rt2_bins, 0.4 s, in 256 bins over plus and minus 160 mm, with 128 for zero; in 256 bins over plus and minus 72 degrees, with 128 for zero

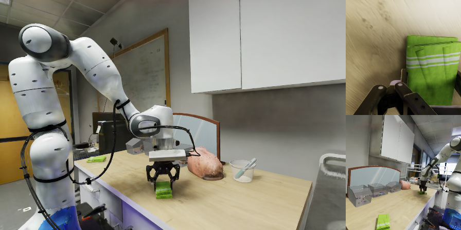R 335 -190 18, -2 1 -100, -78 63 2, 64. Camera -133 -703 352, 72 69 -4, 69 -72 -3

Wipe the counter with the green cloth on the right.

0 131 185 127 129 128 142 99
